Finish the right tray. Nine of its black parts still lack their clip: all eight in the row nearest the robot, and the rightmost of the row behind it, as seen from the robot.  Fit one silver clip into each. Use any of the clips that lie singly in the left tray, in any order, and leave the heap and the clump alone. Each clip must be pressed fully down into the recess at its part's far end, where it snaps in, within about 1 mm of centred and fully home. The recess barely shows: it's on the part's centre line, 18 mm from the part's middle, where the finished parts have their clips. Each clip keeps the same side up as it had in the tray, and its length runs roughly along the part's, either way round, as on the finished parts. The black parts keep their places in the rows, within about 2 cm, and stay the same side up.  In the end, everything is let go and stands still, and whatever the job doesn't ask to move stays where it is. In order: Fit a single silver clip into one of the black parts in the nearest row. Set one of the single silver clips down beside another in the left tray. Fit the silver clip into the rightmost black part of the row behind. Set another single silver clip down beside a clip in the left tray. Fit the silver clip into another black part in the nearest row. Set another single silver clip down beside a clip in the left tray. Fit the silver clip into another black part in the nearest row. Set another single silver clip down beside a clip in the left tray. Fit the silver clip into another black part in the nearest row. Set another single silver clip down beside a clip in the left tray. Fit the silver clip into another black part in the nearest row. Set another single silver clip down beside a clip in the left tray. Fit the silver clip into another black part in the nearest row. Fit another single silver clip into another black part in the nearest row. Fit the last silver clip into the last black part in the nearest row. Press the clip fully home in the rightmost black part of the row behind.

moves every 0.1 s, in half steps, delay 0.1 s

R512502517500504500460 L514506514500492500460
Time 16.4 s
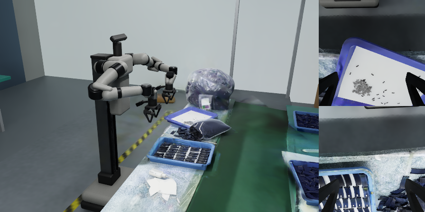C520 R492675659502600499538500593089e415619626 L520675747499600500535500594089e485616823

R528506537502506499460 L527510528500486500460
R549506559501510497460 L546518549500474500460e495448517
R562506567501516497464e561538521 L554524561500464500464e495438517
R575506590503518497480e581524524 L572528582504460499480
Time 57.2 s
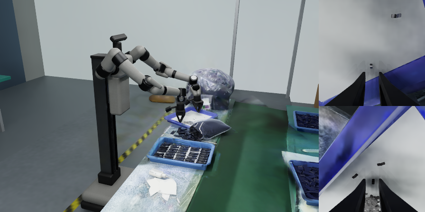C520 R541708727500600499500501600017e481620680 L579705771512599503478499597018e502622799

R499502503
R499504503
R501504502
R501504502
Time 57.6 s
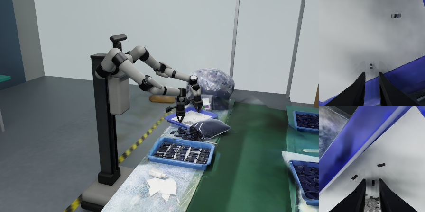C520 R541708727501600499500501600017e481621681 L579705771512599503478499597018e502622799

R498504501
R498504501
R499504503
R499504503
R498504501
R498504501
R498504501
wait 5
R498504501500502500488
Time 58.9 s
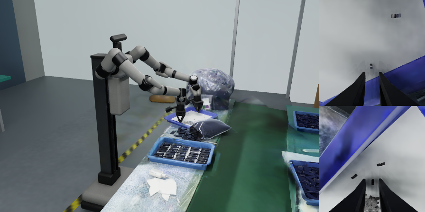C520 R541708727500600499500501600017e481621681 L579705771512599503478499597018e502622799

R498504501500502500488
R499504498500500500495
R499504496
R497504499
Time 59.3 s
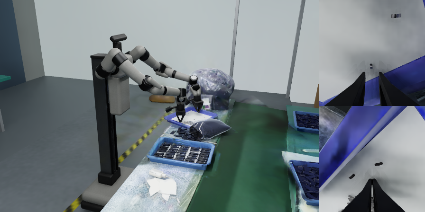C520 R541708727501600500500500600002e481621681 L579705771512599503478499597018e502622799

R499504496
R497490499
R497476499
R500478494
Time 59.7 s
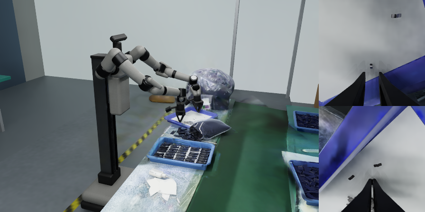C520 R539708728499600501500499600002e481621680 L579705771512599503478499597018e502622799

R511484490
R510492492
R508494493
R507492495
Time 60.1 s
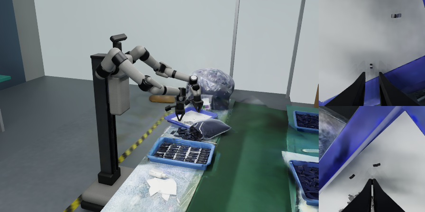C520 R540706728500600501500499600002e481620679 L579705771512599503478499597018e502622799

R507492495
R507494495
R503496497
hold
hold
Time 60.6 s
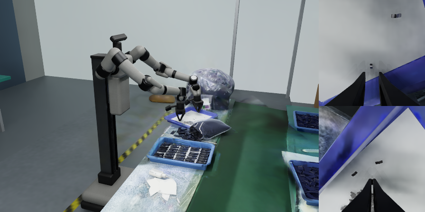C520 R540706727500600500500500600002e481619679 L579705771512599503478499597018e502622799

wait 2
R499480498500502500500
R499458496500504500500
R496438478499506496500
R491434457497508497500
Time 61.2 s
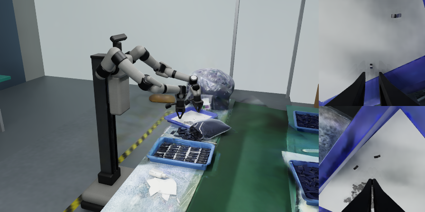C520 R540700727500600501502499600002e480617675 L579705771512599503478499597018e502622799

R481448413497508497500
R475462384496510495500
R466486365497512497500
R467500367497512499500e436490411
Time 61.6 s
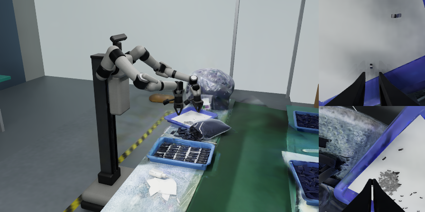C520 R536689711504600499508501600002e474611658 L579705771512599503478499597018e502622799

R465504374499510498500e433496422
R464506377499508498500
R460508376501508497500
R460508376501510497500
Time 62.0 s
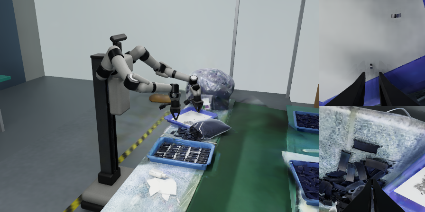C520 R529688686506600497515502599002e461607643 L579705771512599503478499597018e502622799

R460504378499510498500
R460506378499508498500
R459506381501508497500e438496463
R458506379501508497500e440498469
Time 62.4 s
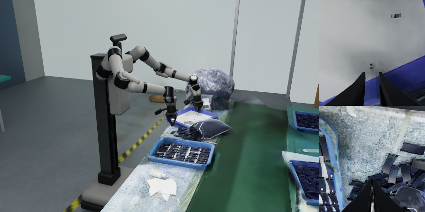C520 R523688661509600496522502598002e449603634 L579705771512599503478499597018e502622799

R453512383502508499500
R451512384501508502500
R457508382500510500500
R458506377499510498500
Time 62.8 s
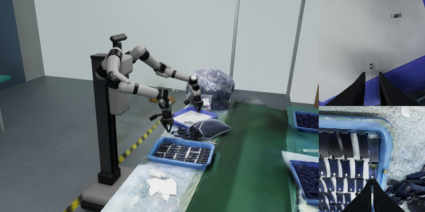C520 R516687634512599495528502596002e438601629 L579705771512599503478499597018e502622799

R455512380502510499500
R453516383503510501500e473520491
R456530397501510502500e483532493
R458550413503508501500
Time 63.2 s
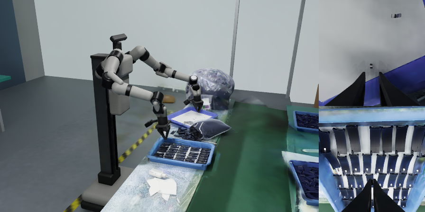C520 R510687608516598492535502594002e433603627 L579705771512599503478499597018e502622799

R462568448503506503500
R476572475503506503500
R496554499506502498500
R502540506
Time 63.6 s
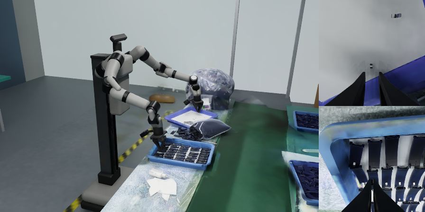C520 R505698600514599492538502592002e433608627 L579705771512599503478499597018e502622799

R497522503
R498512505
R500506506
R500506506
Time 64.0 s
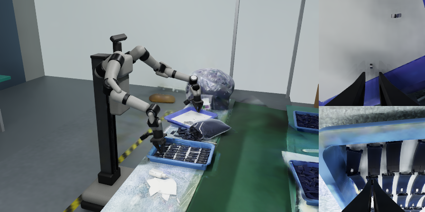C520 R505701600514599492538502592002e433611627 L579705771512599503478499597018e502622799

R500506506
R500506506
R498506505
R496504501
hold
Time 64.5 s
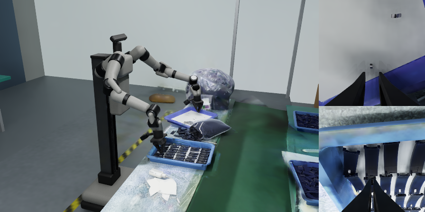C520 R505701601515599493538501592002e433611627 L579705771512599503478499597018e502622799

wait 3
R499504498 L497504499
R501508497 L495508498
R501510497 L493510498
R503510503 L492510501
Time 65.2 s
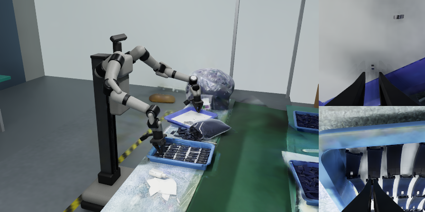C520 R504703600514599493538501592002e434612628 L579705770512599503477500597018e502622799

R503508503 L496508501
R505510502 L496508501
R504508501 L496508501
R503508503 L497508503
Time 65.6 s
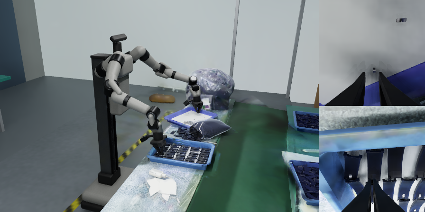C520 R505704600514599493538501592002e435613628 L579706770512599503478500597018e502623800

R503508503 L499508503
R504508501 L498508501
R504508501 L497506499
R505508502 L498506501
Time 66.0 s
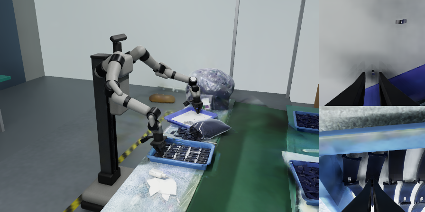C520 R505705599514599493538501592002e435614628 L579707770512599503478499597018e502623799

R505508502 L496508501
R503508503 L496508501
R503506501 L498506501
R503506501 L498504501
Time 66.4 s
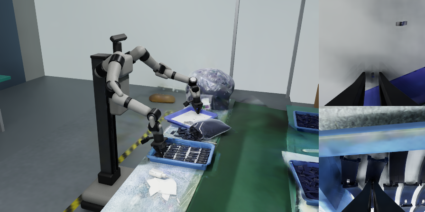C520 R505707599514599493538501592002e436615629 L579708770512599503478499598018e502624799

R503502501 L497504499
R501502504 L497504499
L498504501
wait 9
L498504501
R500500500500502500510 L498504501499500503488
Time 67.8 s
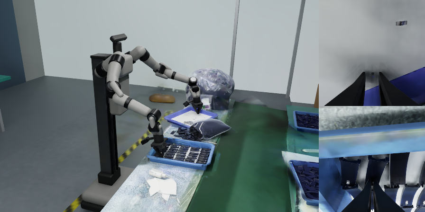C520 R506707599515599493538501592002e436615629 L579708770512599503478500598018e502624799

R499498498500502500510 L498504501501500502488
R498482494500500500507 L498504505
R497468491 L496504508
R499442496 L496504508
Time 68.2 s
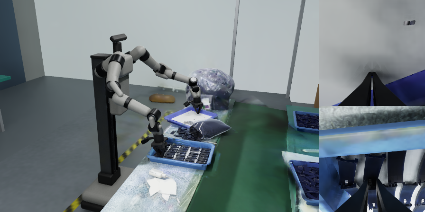C520 R505706600515599495539499592011e436614628 L579708769512599502478501597002e502624798

R503422501497498503500 L498504505
R514416521497492503500 L498488505
R520424537496490501500 L498474505
R520450561497490503500 L493460492498502501500
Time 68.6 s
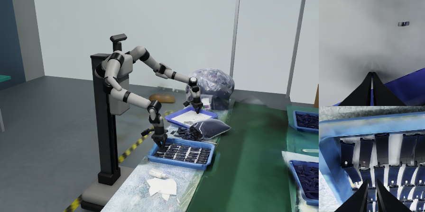C520 R507693606514599496536499593011e434607627 L577707771510599504478498597002e502623800

R518466568498490505500 L490452474
R520478572498488505500 L469462450497508497500
R524482572499488503500 L453472436499512496500
R529486579499488503500 L431486416498512501500
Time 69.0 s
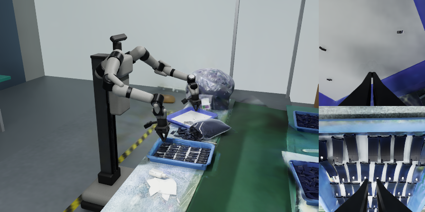C520 R510690621510599496530500595011e435604627 L572700762513599503483499599002e499620805

R530490576499490503500 L417494407498512501500
R532488578498490501500e524510508 L415494399496512501500
R532486578498488501500e525512510 L416494398496512501500
R529490581501488502500 L425498406497512499500
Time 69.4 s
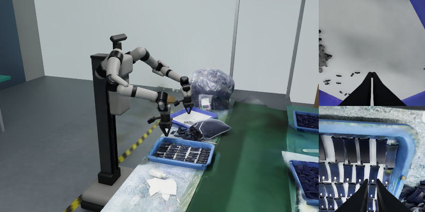C520 R515690637508600497523501597011e439606629 L554700744512599503491498600002e497621808

R527492580499488503500 L429500409497512499500e493538486
R531490580498488501500 L443508425496510501500e494542483
R535486579500488500500 L453516436494510502500
R533486580500490500500 L476520462497506499500
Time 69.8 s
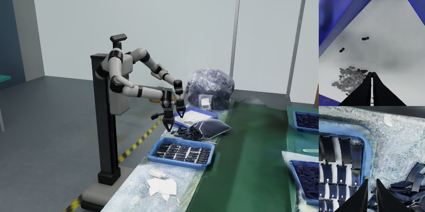C520 R519690654505600499516500599011e446608632 L542703730512599501499499600002e495627806

R530488578498490501500 L487520475
R529490575498492501500 L498512482
R531490574498492501500 L502506487
R528490564498494501500 L503502490
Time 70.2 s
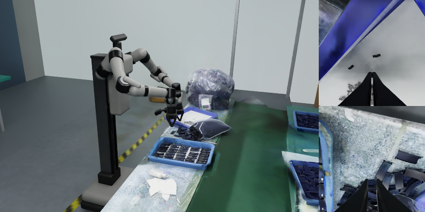C520 R524690671503600500510500600011e453610637 L540706729512599502500498600002e495630804

R525492557e530514523 L500502489
R517492528e515510512 L502498487
R507494508 L502496487
R502496495 L502494487
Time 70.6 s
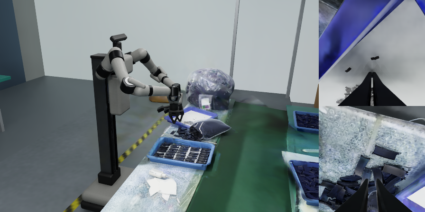C520 R527689679503600500508500600011e458612640 L540707729512599503499497600002e495630804

R502496493 L502494487
R502496493 L502494487
R502496493 L501494491
R502498493 L502496495
